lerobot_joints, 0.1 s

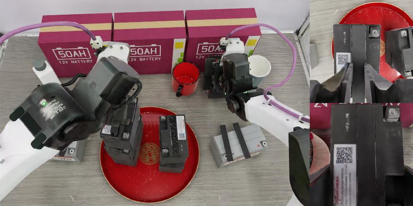R joints 15 107 64 8 11 7, 484 -199 87, 82 4 -57, 5 -100 0, 71. L joints -47 88 101 -68 -23 -31, 276 87 295, 65 -12 -75, -15 -99 3, 16. Camera 1 0 858, 45 1 -89, 0 -100 -1
{"right_j1.pos": 14.9, "right_j2.pos": 106.9, "right_j3.pos": 63.5, "right_j4.pos": 8.4, "right_j5.pos": 10.8, "right_j6.pos": 7.0, "right_grip.pos": 82, "left_j1.pos": -47.1, "left_j2.pos": 88.1, "left_j3.pos": 101.4, "left_j4.pos": -67.8, "left_j5.pos": -23.2, "left_j6.pos": -31.2, "left_grip.pos": 18}

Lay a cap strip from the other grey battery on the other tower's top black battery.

{"right_j1.pos": 14.4, "right_j2.pos": 109.7, "right_j3.pos": 63.8, "right_j4.pos": 14.1, "right_j5.pos": 10.2, "right_j6.pos": 6.9, "right_grip.pos": 63, "left_j1.pos": -47.2, "left_j2.pos": 88.6, "left_j3.pos": 99.7, "left_j4.pos": -67.4, "left_j5.pos": -23.4, "left_j6.pos": -30.5, "left_grip.pos": 0}
